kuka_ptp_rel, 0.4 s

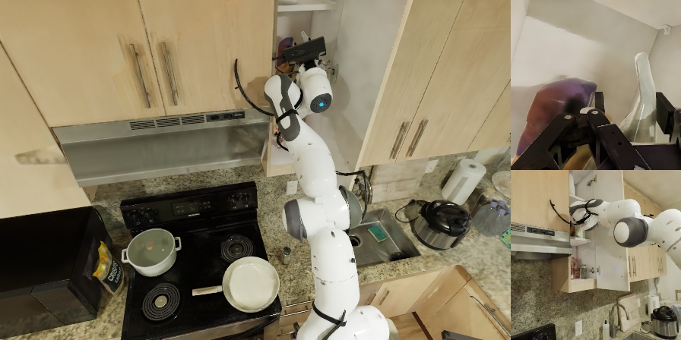R joints 4 31 -15 -47 53 183 117, 832 -128 1142, 96 -15 23, -22 -92 32, 50. Camera -218 289 1463, 74 -16 -65, -21 -98 0

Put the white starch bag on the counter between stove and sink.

PTP_REL {A1 2.75, A2 -0.54, A3 -5.71, A4 0.08, A5 -3.14, A6 -1.96, A7 6.36}
GRIP(9.5)
